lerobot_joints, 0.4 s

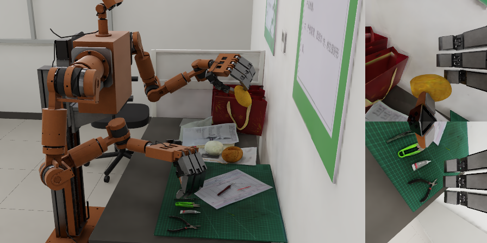R joints 88 -76 -123 -116 -77 67 63, 383 -377 105, 0 -1 -100, -14 99 -1, 54, tips -134 -49 134, -154 -111 132, -132 -141 130, -108 -166 117. L joints -99 -67 -105 106 -104 -58 -76, 581 325 280, 46 36 -81, 88 -7 47, 38, tips -131 60 129, -144 115 123, -106 130 125, -83 155 114. Camera 517 -1776 866, -10 93 -34, 99 10 0
{"right_j1.pos": 88.0, "right_j2.pos": -75.8, "right_j3.pos": -122.7, "right_j4.pos": -116.2, "right_j5.pos": -77.5, "right_j6.pos": 67.2, "right_j7.pos": 63.4, "right_grip.pos": 48, "right_thumb_x.pos": -133.8, "right_thumb_y.pos": -48.8, "right_thumb_z.pos": 134.5, "right_index_x.pos": -153.8, "right_index_y.pos": -111.2, "right_index_z.pos": 131.7, "right_middle_x.pos": -132.0, "right_middle_y.pos": -140.6, "right_middle_z.pos": 130.2, "right_ring_x.pos": -108.0, "right_ring_y.pos": -165.5, "right_ring_z.pos": 117.3, "left_j1.pos": -99.4, "left_j2.pos": -66.5, "left_j3.pos": -105.4, "left_j4.pos": 106.2, "left_j5.pos": -103.7, "left_j6.pos": -57.9, "left_j7.pos": -76.0, "left_grip.pos": 31, "left_thumb_x.pos": -130.7, "left_thumb_y.pos": 60.0, "left_thumb_z.pos": 129.4, "left_index_x.pos": -143.9, "left_index_y.pos": 114.9, "left_index_z.pos": 123.0, "left_middle_x.pos": -106.4, "left_middle_y.pos": 129.5, "left_middle_z.pos": 125.1, "left_ring_x.pos": -83.1, "left_ring_y.pos": 154.7, "left_ring_z.pos": 114.2}

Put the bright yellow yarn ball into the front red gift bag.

{"right_j1.pos": 88.0, "right_j2.pos": -75.8, "right_j3.pos": -122.7, "right_j4.pos": -116.2, "right_j5.pos": -77.5, "right_j6.pos": 67.2, "right_j7.pos": 63.4, "right_grip.pos": 47, "right_thumb_x.pos": -134.2, "right_thumb_y.pos": -48.5, "right_thumb_z.pos": 134.6, "right_index_x.pos": -153.1, "right_index_y.pos": -110.7, "right_index_z.pos": 131.8, "right_middle_x.pos": -131.6, "right_middle_y.pos": -140.3, "right_middle_z.pos": 130.3, "right_ring_x.pos": -107.3, "right_ring_y.pos": -164.9, "right_ring_z.pos": 117.4, "left_j1.pos": -99.9, "left_j2.pos": -65.7, "left_j3.pos": -107.8, "left_j4.pos": 106.2, "left_j5.pos": -102.6, "left_j6.pos": -56.0, "left_j7.pos": -81.1, "left_grip.pos": 31, "left_thumb_x.pos": -130.9, "left_thumb_y.pos": 59.9, "left_thumb_z.pos": 129.5, "left_index_x.pos": -144.5, "left_index_y.pos": 115.5, "left_index_z.pos": 123.1, "left_middle_x.pos": -106.5, "left_middle_y.pos": 129.6, "left_middle_z.pos": 125.1, "left_ring_x.pos": -83.4, "left_ring_y.pos": 155.1, "left_ring_z.pos": 114.2}
